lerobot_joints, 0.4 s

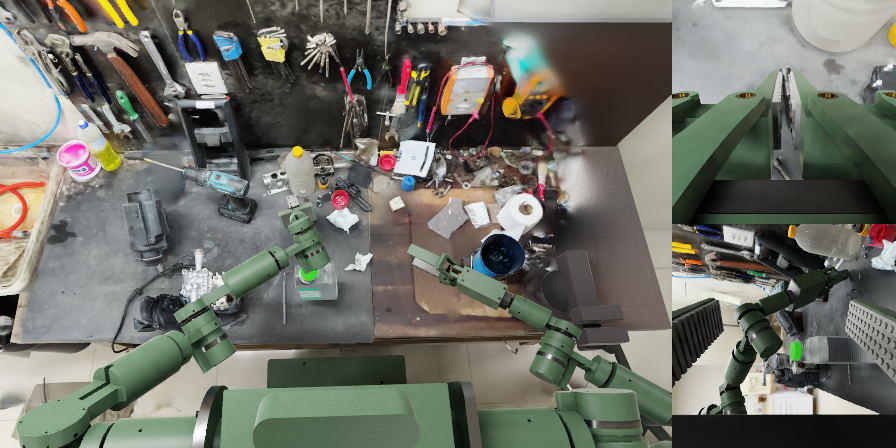R joints 96 -37 43 127 35 -9 -95, 377 -180 302, 54 81 -21, 0 -26 -97, 85. L joints -124 -116 146 -39 14 69 -81, 616 113 25, 49 12 -87, 29 -96 3, 5. Camera 69 -7 1296, 36 0 -93, -2 -100 -1
{"right_j1.pos": 95.8, "right_j2.pos": -36.6, "right_j3.pos": 42.9, "right_j4.pos": 127.1, "right_j5.pos": 34.6, "right_j6.pos": -9.2, "right_j7.pos": -94.6, "right_grip.pos": 100, "left_j1.pos": -123.9, "left_j2.pos": -115.6, "left_j3.pos": 146.2, "left_j4.pos": -39.0, "left_j5.pos": 14.3, "left_j6.pos": 69.3, "left_j7.pos": -81.0, "left_grip.pos": 5}

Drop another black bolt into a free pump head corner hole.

{"right_j1.pos": 95.8, "right_j2.pos": -36.6, "right_j3.pos": 42.9, "right_j4.pos": 127.1, "right_j5.pos": 34.6, "right_j6.pos": -9.2, "right_j7.pos": -94.6, "right_grip.pos": 100, "left_j1.pos": -120.6, "left_j2.pos": -117.9, "left_j3.pos": 151.3, "left_j4.pos": -47.1, "left_j5.pos": 17.9, "left_j6.pos": 87.6, "left_j7.pos": -82.3, "left_grip.pos": 0}
